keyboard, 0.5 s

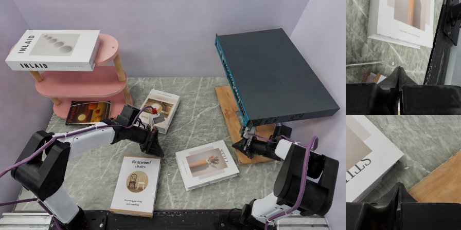R 259 793 388, -74 45 50, 49 -14 86, 0. L -50 748 333, 87 49 -12, 29 -68 -68, 0. Camera 844, -1 82 57, 100 1 0

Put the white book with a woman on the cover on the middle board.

L> d16 f25 s6 i2 e6 j1
